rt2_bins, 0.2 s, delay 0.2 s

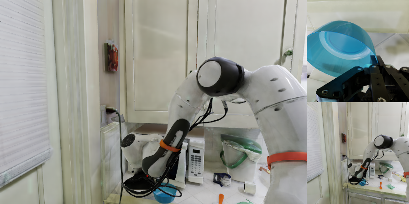R 606 0 44, 16 -47 -86, 76 62 -20, 5. Camera -64 418 568, 85 -52 -11, -52 -85 1

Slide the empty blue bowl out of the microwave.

0 114 115 128 128 128 128 255
